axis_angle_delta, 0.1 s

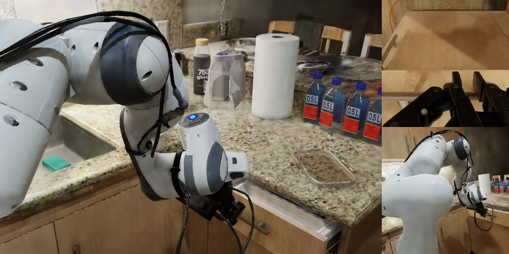R 697 180 -94, 37 -4 -93, 9 100 -1, 18. Camera -6 -350 553, 66 63 -40, 69 -72 0

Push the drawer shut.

position: 4.1 0.3 0.1; rotation: 0.26 -0.90 0.35 1.6
